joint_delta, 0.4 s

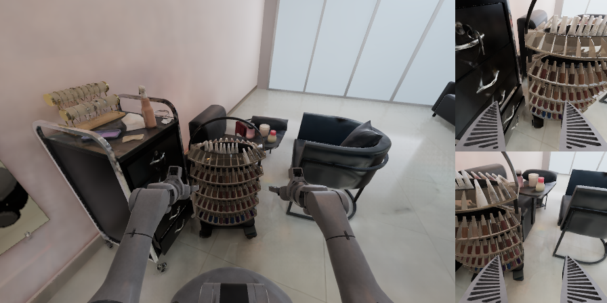R joints -67 -1 0 -102 -1 -55 0, 520 -239 689, 77 -2 -64, 0 -100 3, 119. L joints 67 0 0 -103 1 55 1, 516 231 690, 77 2 -64, 1 -100 -1, 119. Base. Camera -115 23 1314, 83 1 -55, 1 -100 1

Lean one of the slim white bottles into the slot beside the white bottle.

B520501502
